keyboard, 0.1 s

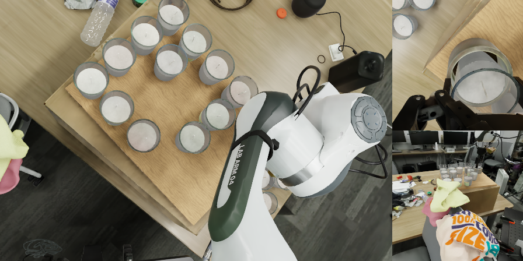R 370 785 112, 0 99 10, -100 0 2, 68. Camera 1114, 25 96 12, 97 -26 0

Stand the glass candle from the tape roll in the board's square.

> r12 s1 x41
